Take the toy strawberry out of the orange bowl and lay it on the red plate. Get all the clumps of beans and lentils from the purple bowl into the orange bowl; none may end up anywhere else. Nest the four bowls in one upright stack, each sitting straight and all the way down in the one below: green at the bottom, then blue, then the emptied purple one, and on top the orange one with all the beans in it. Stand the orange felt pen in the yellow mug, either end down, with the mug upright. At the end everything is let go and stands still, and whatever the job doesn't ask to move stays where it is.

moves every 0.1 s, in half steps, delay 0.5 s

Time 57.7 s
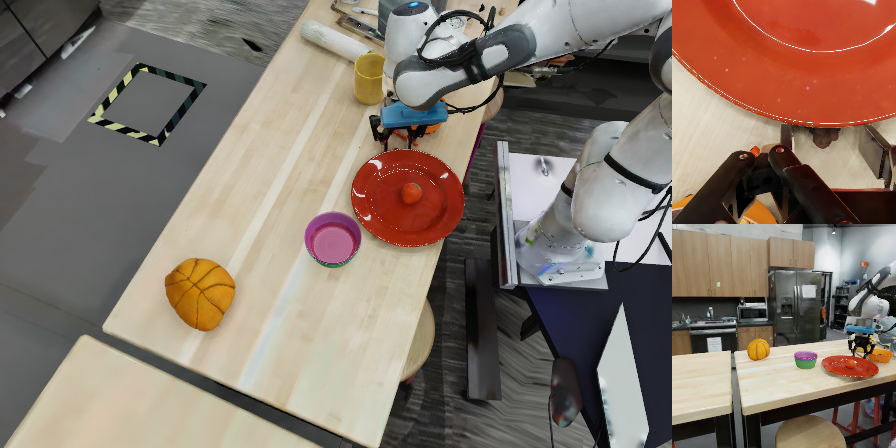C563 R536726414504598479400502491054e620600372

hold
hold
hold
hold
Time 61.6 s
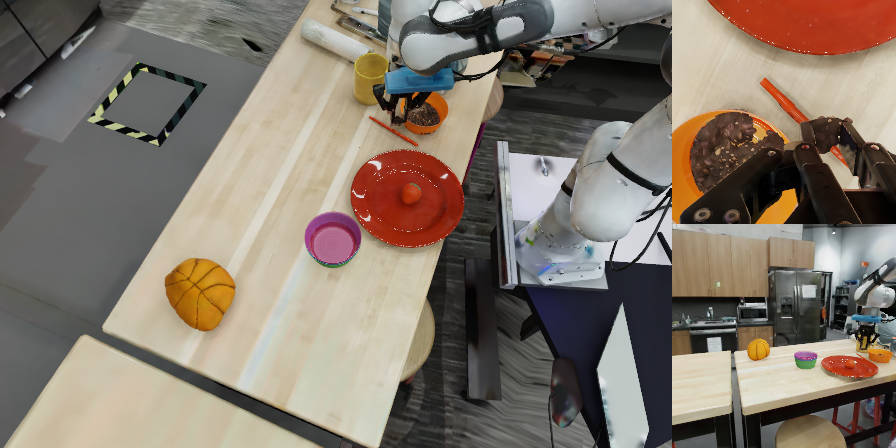C563 R537711428501599485400500491026e625600371

R529478507510500502490
R522478505508500501490
R521480506507500499490
R521478506507502499490
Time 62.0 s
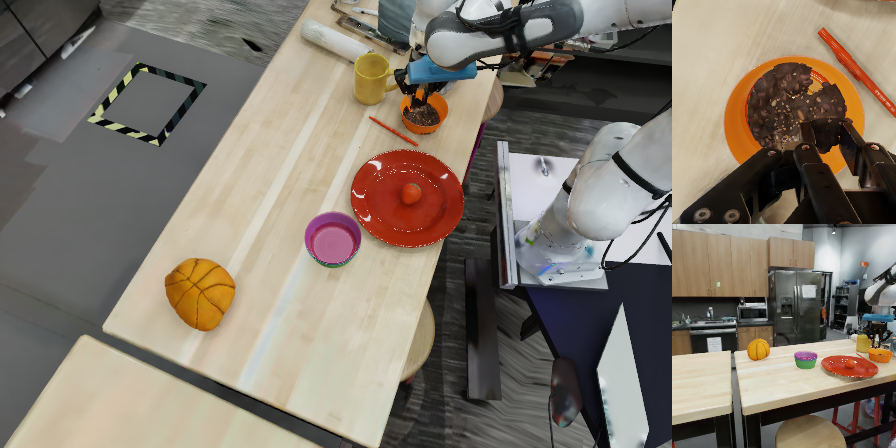C563 R549709438502600496400501491026e632600368

R521478506507502499490
R518480503
R514486498
R509492495
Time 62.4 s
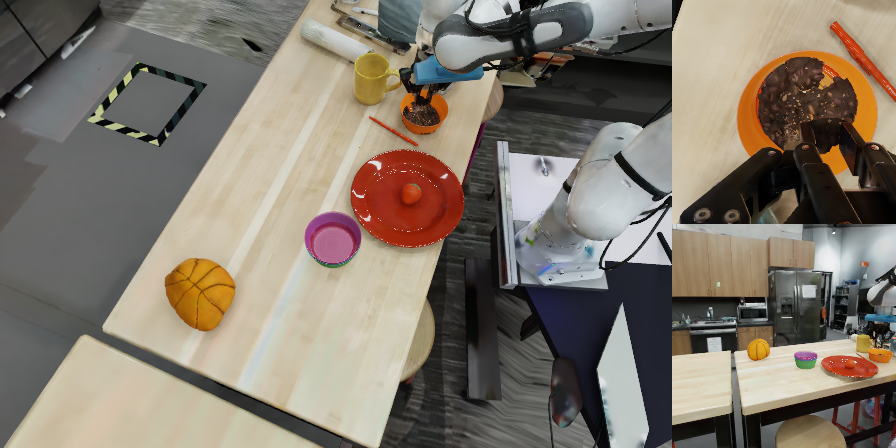C563 R551709439501600498400501491026e635600366

R503498495
hold
hold
hold
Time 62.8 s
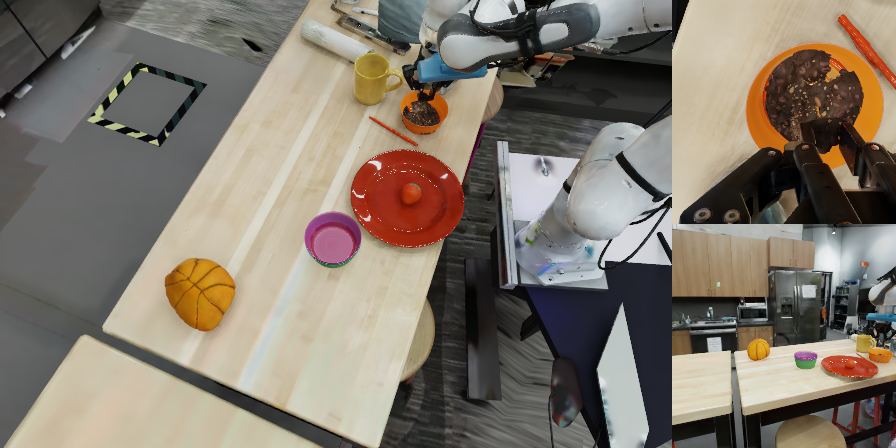C563 R552707440501600501400501491026e637600365

hold
hold
R498502504
R498500504
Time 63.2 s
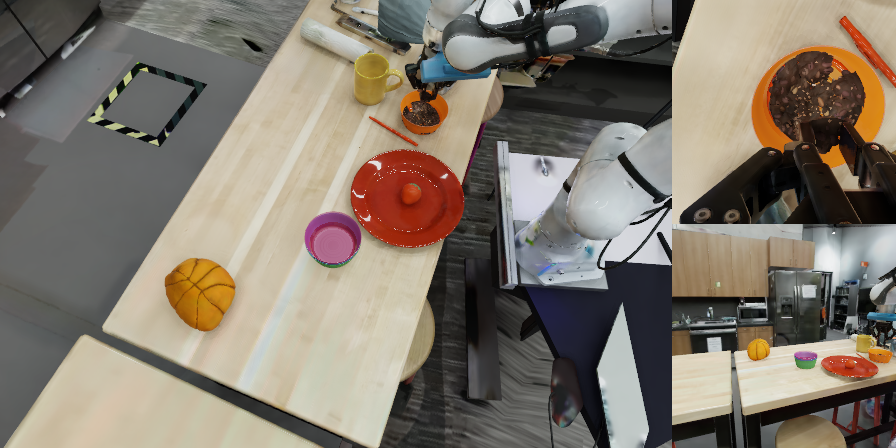C563 R553706439500600502400500492026e639600364

R497500505
R495500504
R495500504
R497498503
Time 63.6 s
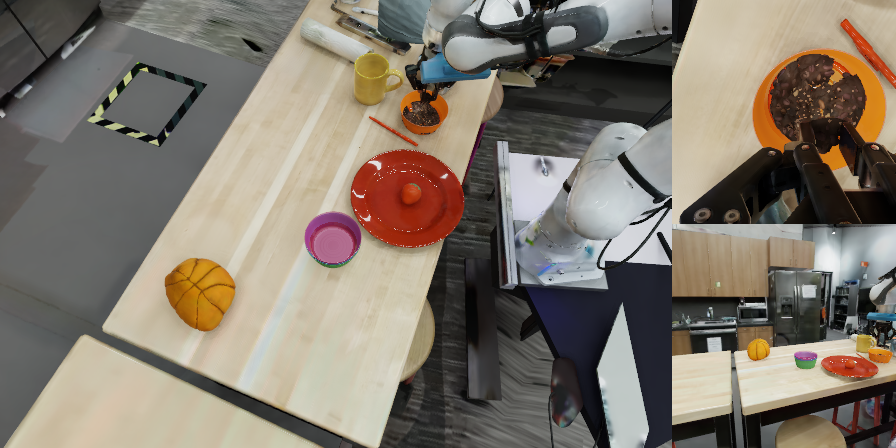C563 R553706439501600501400501492026e639600364

hold
hold
hold
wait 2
R500510500
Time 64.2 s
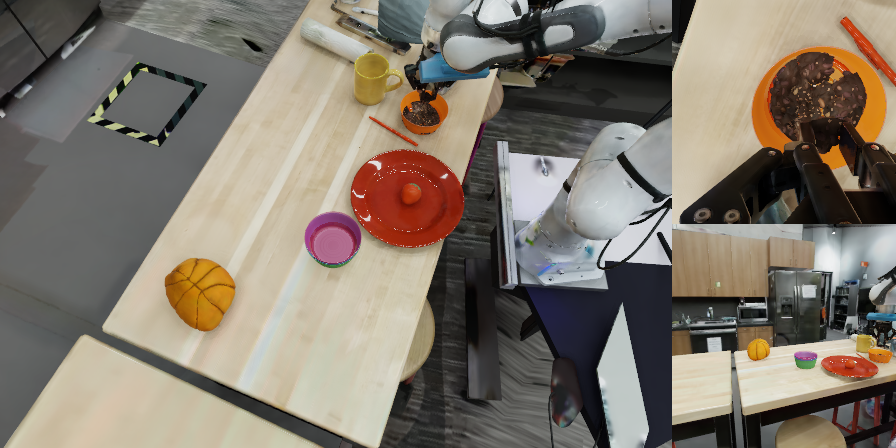C563 R553706439501600501400501492026e638600364

R500520500
R498546501
R498570504
R497578505
R498578504
R498562504
R498550504500500506490
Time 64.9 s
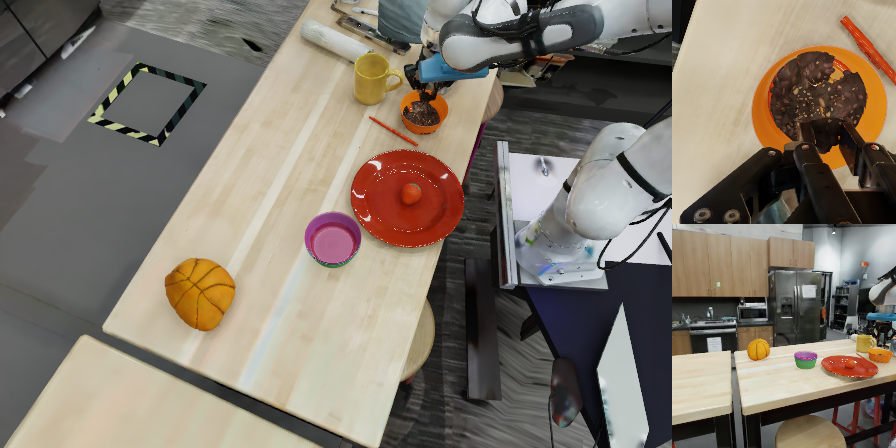C563 R553707439502600501400502492026e637600365

R498530504501500507490
R497518503501500507490
R499516498501498507490
R499516498500498506490
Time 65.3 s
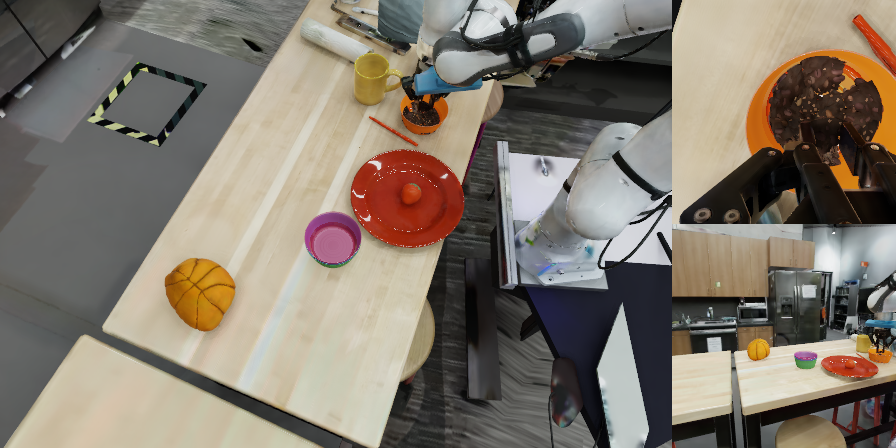C563 R553716440504600501400504492026e632600367

R499516498500498506515
R499514498500498506515
R500514497500498506514
R500508497498500504505
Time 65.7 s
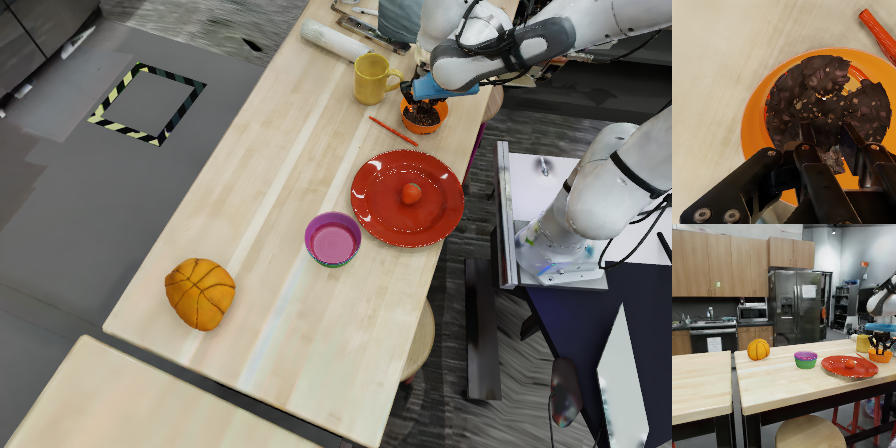C563 R553719440504600501400504492026e630600369

R498504494
R499504493
R500504494
R500504494
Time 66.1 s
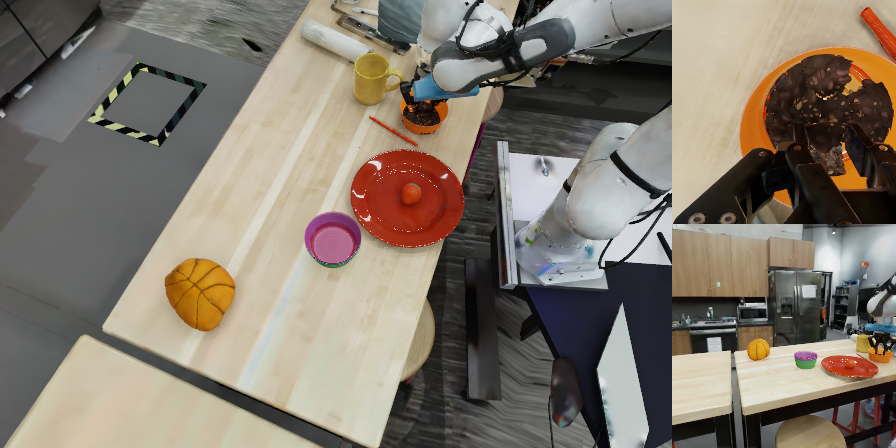C563 R553720440503600502400503492038e630600369

R500504494
R500504494
R500504494
R500504494
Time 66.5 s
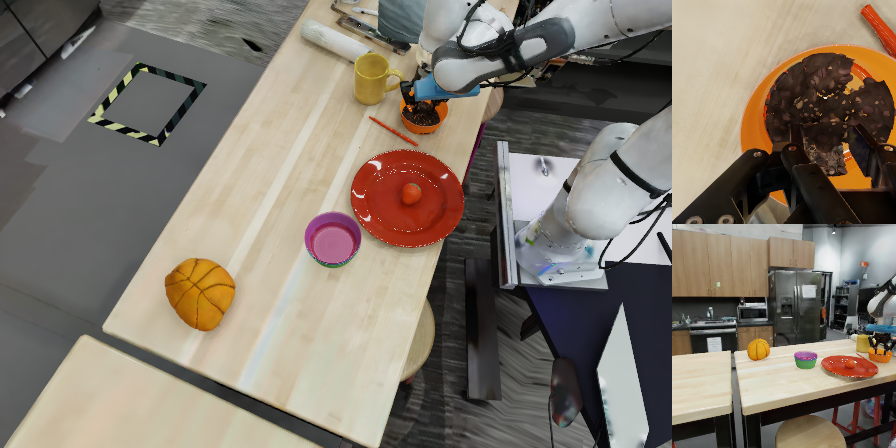C563 R553721441501600501400502492040e630600369

R499504493
R499504493
R499504493
R499504493
R500504494
R499504493
R499504493
R499504493
R499504493
R499504493
R499504493
R499504493
R499492493
R499478493
R496448493500494494481
R495418491502490487481
R470412483505482478485
R446412480508476469494
R425434477509476464495
R412454477510478462495
R428486490510486465495
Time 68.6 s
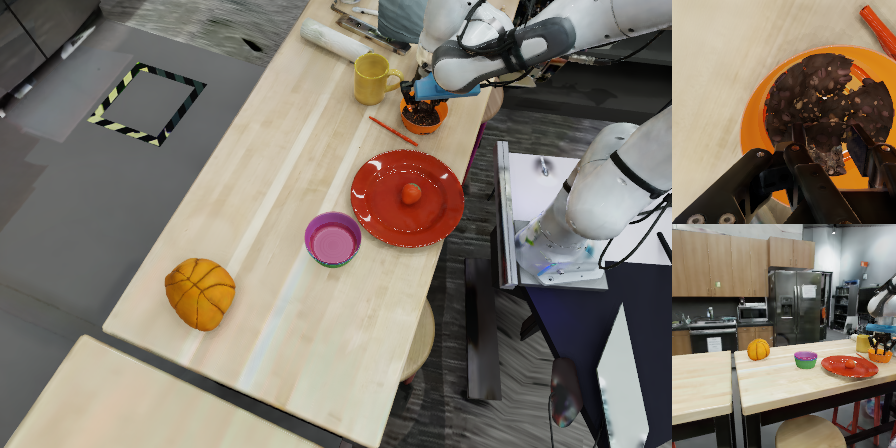C563 R553720440502600501400502491032e630600369

R446508501509490471490
R475526514507498478490
R497532521507502484490
R505524522507504489490
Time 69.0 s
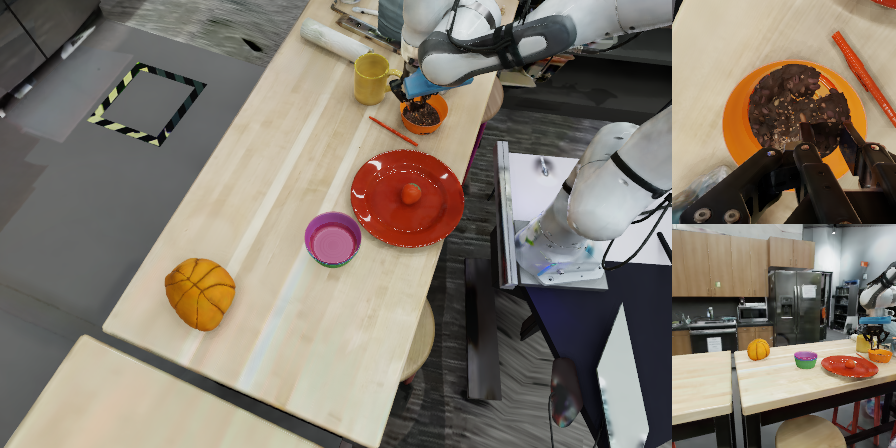C563 R546710435512599503403512478026e628600368

R514526520508504491490
R516524518506504492490
R516518518506504492490
R511508517506506495490
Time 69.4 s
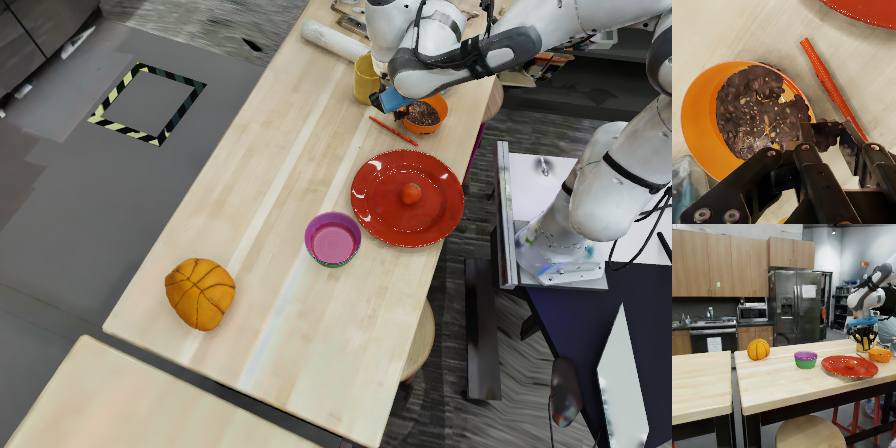C563 R537714432522597506407523471026e618600372

R507496518507504496490
R504488517509504498490
R503484516509504498490
R503486513507504499490
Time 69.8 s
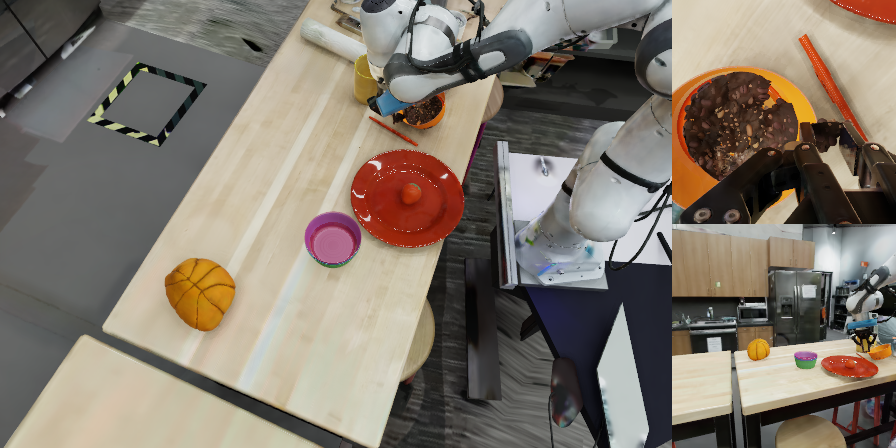C563 R538717433524597506408525471026e615601373

R499486508
R498488504
R498490501
R500492497
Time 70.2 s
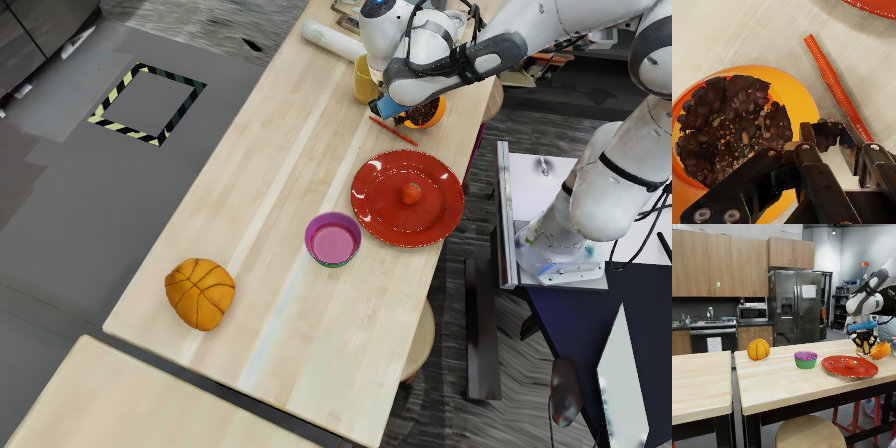C563 R539719434526596506408526471026e614601374

R502496496
R502498496
R505500496
R505502496
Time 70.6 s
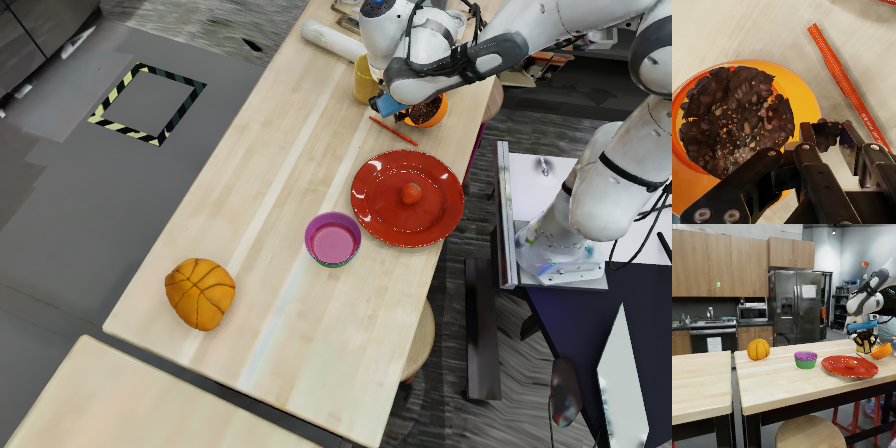C563 R539718435526596508407527474026e614601374

R505502496
R503500497
hold
hold
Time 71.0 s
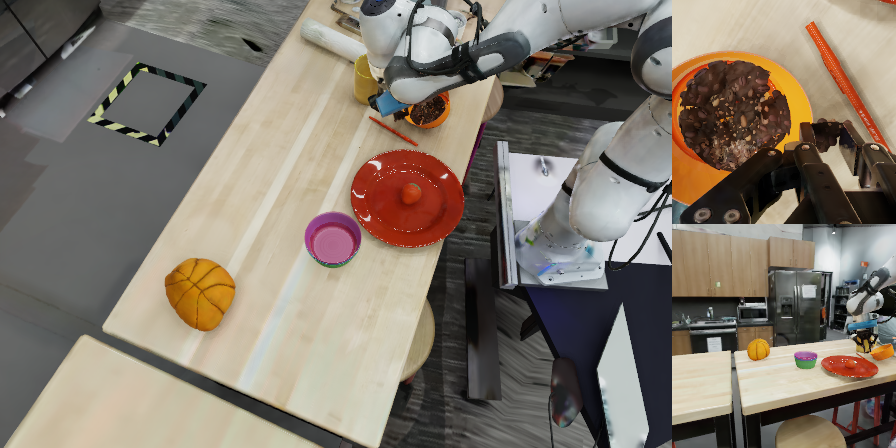C563 R538717435525596509407527474026e615601374

hold
hold
hold
R503498500
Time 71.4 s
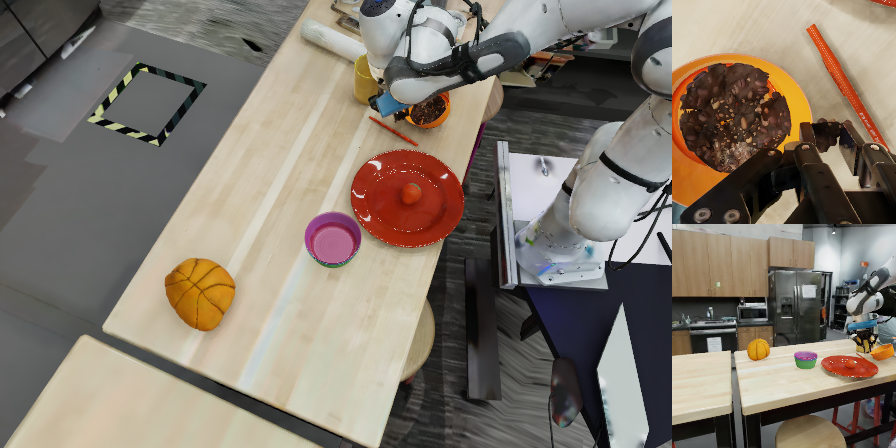C563 R539717435526596509407527473026e615601374

R504496502
R508492503
R511490504
R514488504
R515488505
R515490505
R517490504
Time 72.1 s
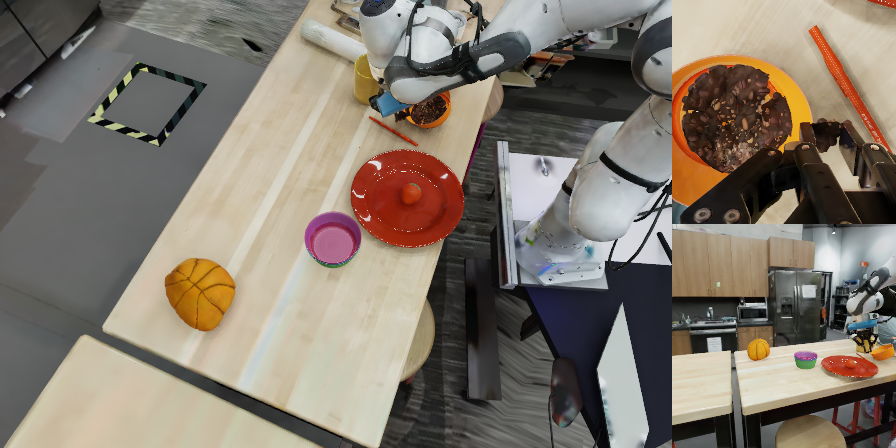C563 R539717435526596508408527474026e615601373

R520492504
R520494504
R521492506
R521492506
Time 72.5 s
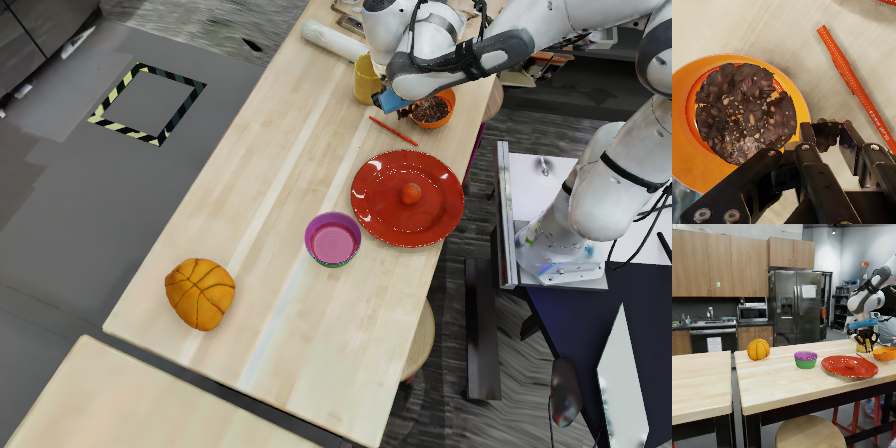C563 R541715436527596508407528475026e616601373

R522482505498494501490
R524474506498494501490
R522470505498494501490
R521468506500494503490
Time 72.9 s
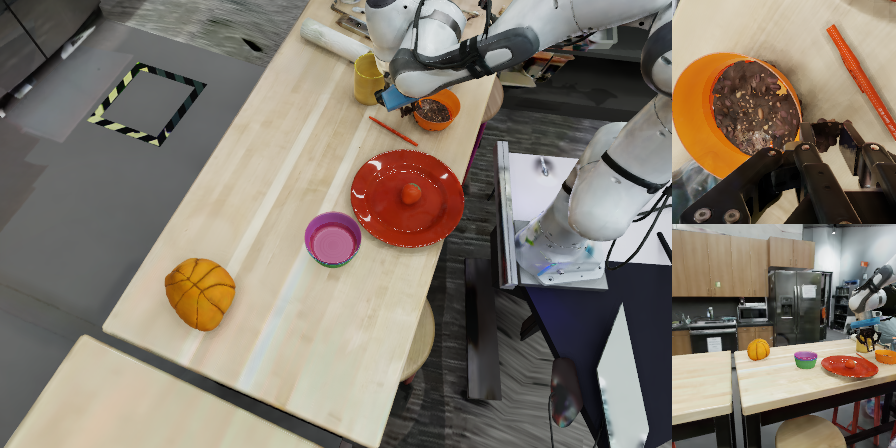C563 R543714436527596508407528476026e618600372

R514478504500494503490
R510488502500492503490
R507498502498492501490
R506502500498492501490
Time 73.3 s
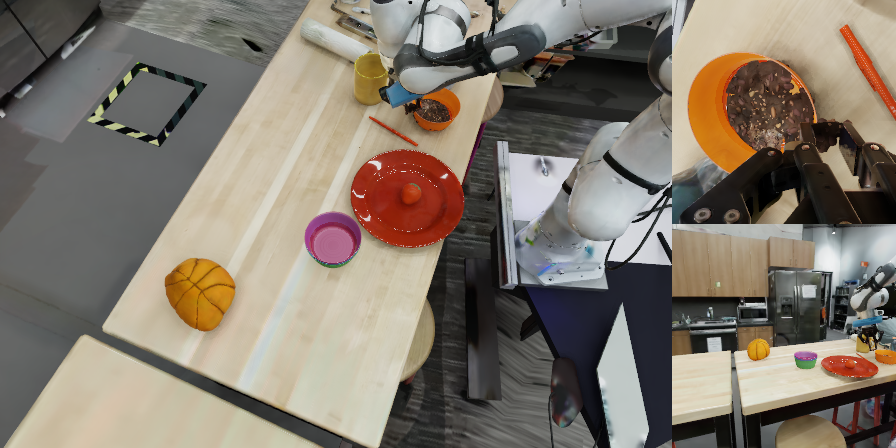C563 R545712437527596508407529476026e620600371

R504504502498494501490
R504502502498494501490
R503502503498494501490
hold
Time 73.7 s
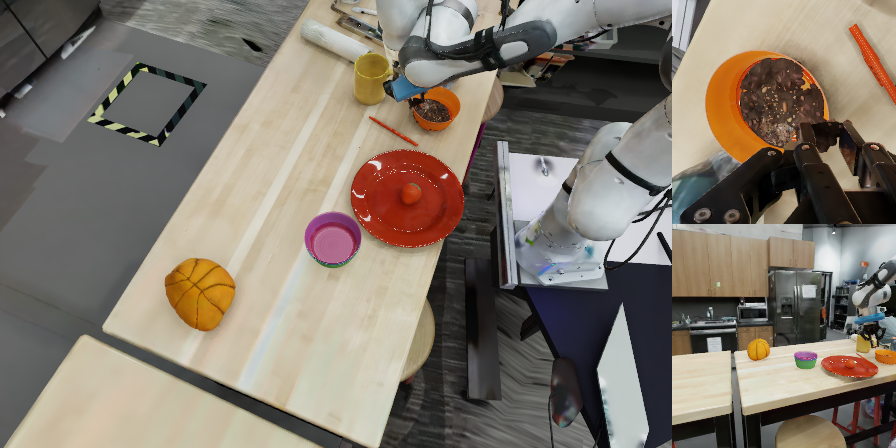C563 R547708437527596509407528477026e623600370

hold
R496500498
R493500498
R493502498
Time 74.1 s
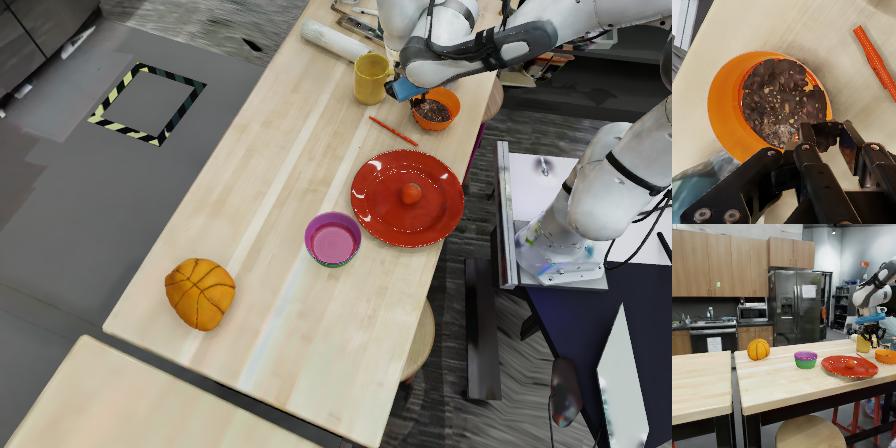C563 R548708438527596508407528475026e623600370

R494502500
hold
hold
hold
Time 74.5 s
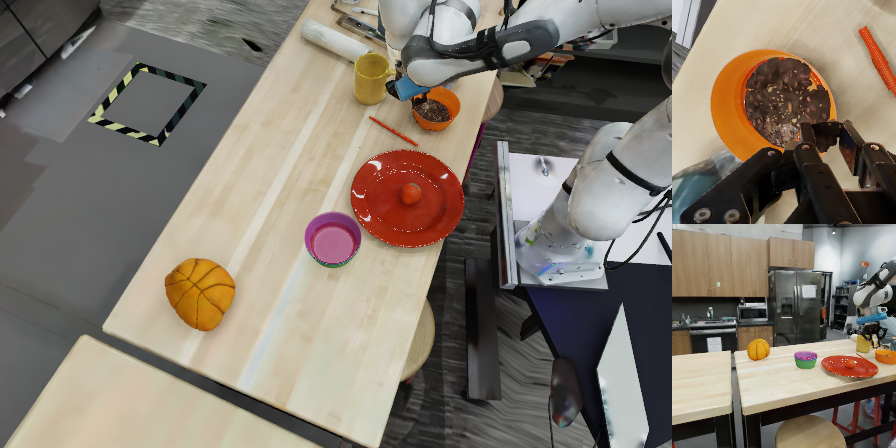C563 R548708438527596508408528473026e623600370

hold
R511500504
R521500506
R546502511
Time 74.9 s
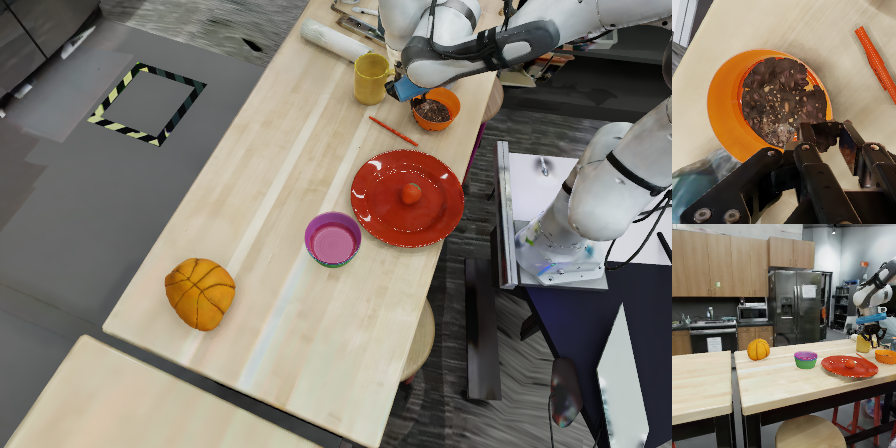C563 R547708438526596509408528473026e624600370

R565504515
R564514514
R556524513
R538536507
R525544505
R517542504
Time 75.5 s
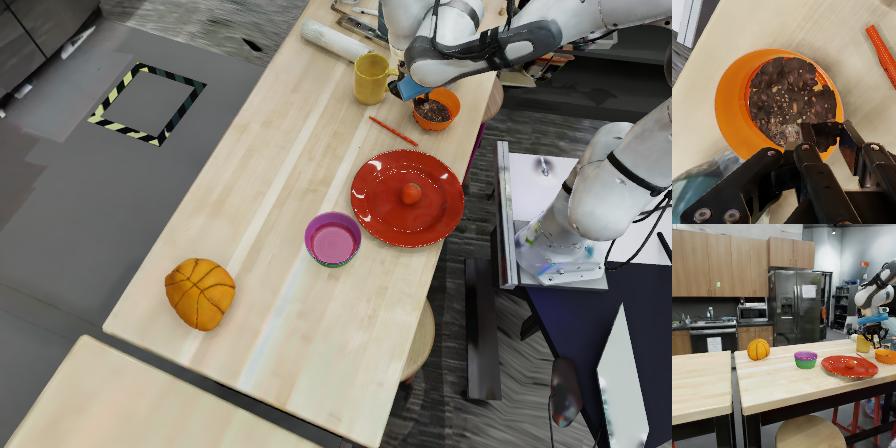C563 R551709439527596509408528474026e625600370

R514538507
R509526508
R506516510
R502510512
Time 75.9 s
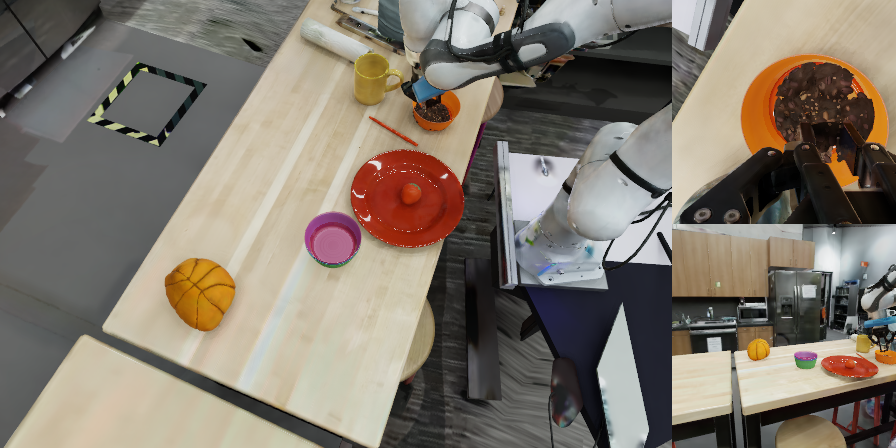C563 R558713440526596509407528474026e629599369

R502506512
R502506512499502498523
R502504512499502498523
R499502508499500498522
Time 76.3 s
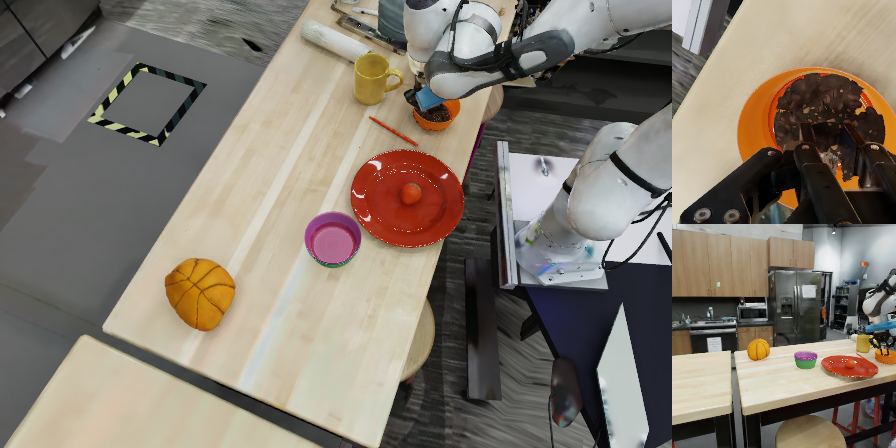C563 R560717439526596509408527473026e629600369

R494500505500500500513
R491498502
R493498498
R496498498
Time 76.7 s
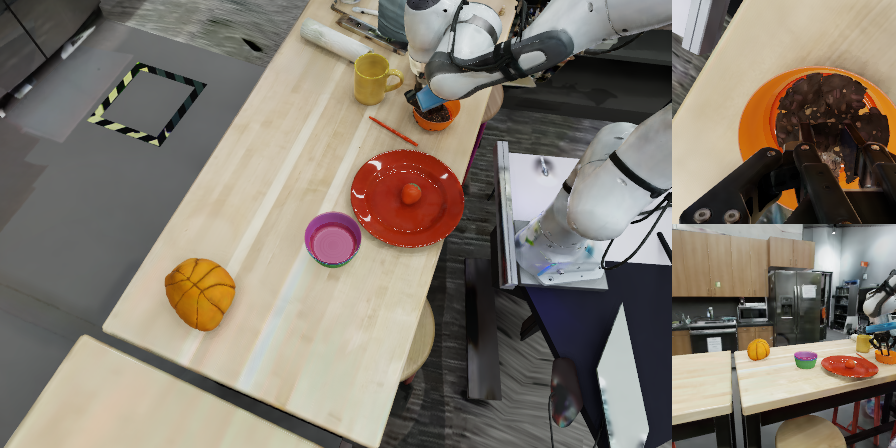C563 R560718440526596508407527474031e628600369

hold
hold
hold
hold
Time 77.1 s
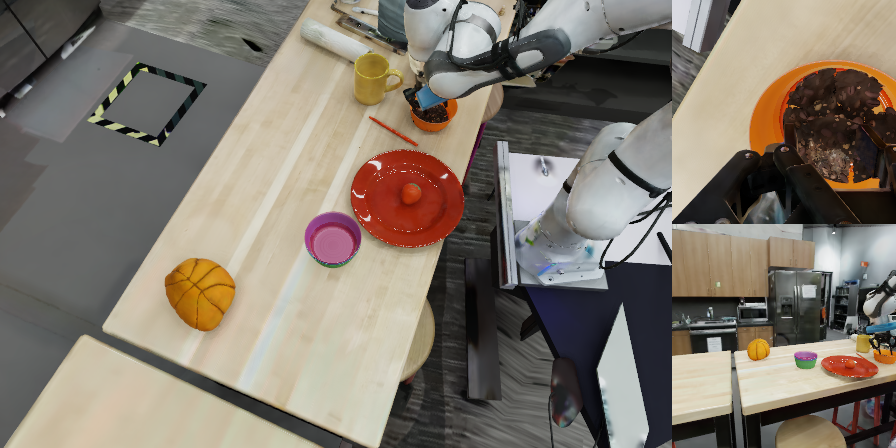C563 R560718441526596509407527474049e627600370

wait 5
R500490497
R502482499
R500454497
R503430495499498498500
R490422482499484498500
R476426468500470500500
R458446451500454500500
